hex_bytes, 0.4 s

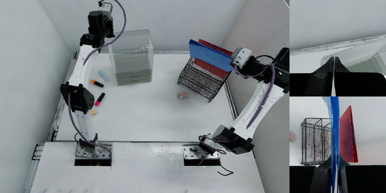R 383 536 456, -46 41 79, 49 -62 60, 5. L -180 589 745, 18 30 94, 98 0 -19, 0. Camera 965, 0 88 48, 100 0 0

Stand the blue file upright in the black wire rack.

7F68007FF7FB805807FFF8118028097FF811802FFF
